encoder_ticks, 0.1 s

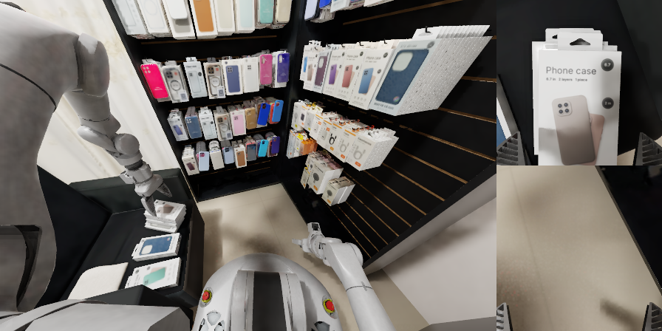R joints -67 0 0 -101 0 -56 0, 420 -229 -168, 48 0 -88, -1 -100 -1, 119. L joints -71 12 -141 -87 112 42 20, 430 496 131, 0 0 -100, 99 -14 0, 102. Base. Head 4 39. Camera 38 28 683, 78 8 -62, 6 -100 -5
1284,2053,2053,896,2053,1415,2046,119,1235,2182,443,1063,3320,2527,2275,102,0,0,2048,2097,2487

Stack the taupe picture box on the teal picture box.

1284,2053,2053,896,2053,1415,2046,119,1266,2187,432,1077,3322,2517,2257,103,0,0,2048,2097,2487
